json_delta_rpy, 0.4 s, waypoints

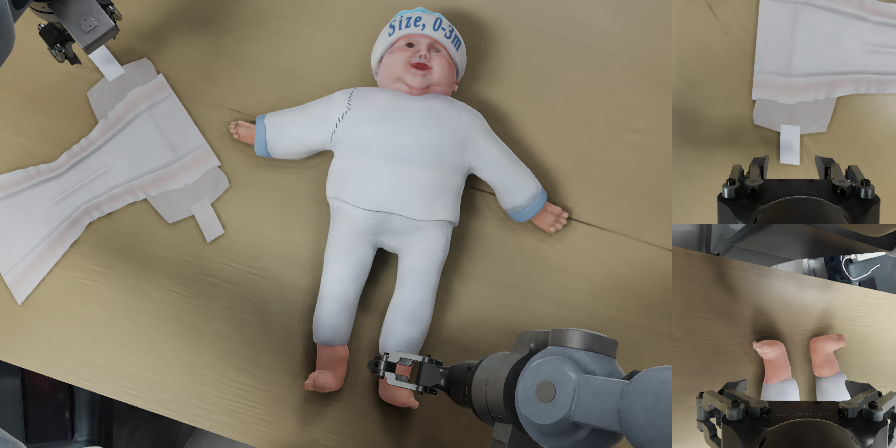R 227 -41 94, -2 42 -91, -7 90 42, 103. L 514 472 54, 5 9 -99, -84 55 0, 52. Camera 175 31 1090, 20 6 -98, 30 -95 0

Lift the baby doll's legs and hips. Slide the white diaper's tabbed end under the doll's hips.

{"right": {"position": {"x": 2.2, "y": 15.5, "z": -39.9}}, "left": {"position": {"x": 3.7, "y": 5.6, "z": -27.6}, "rotation": {"roll": 0.0, "pitch": -0.1, "yaw": 0.1}, "grip": 0.50}}
